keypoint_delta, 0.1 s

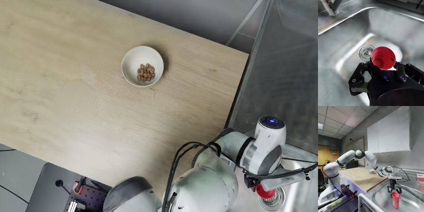R 398 929 -188, 18 71 -68, -96 -1 -27, 70. Camera 869, 0 99 13, 100 0 0

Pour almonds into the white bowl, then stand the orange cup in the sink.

R502514504461505495539507517
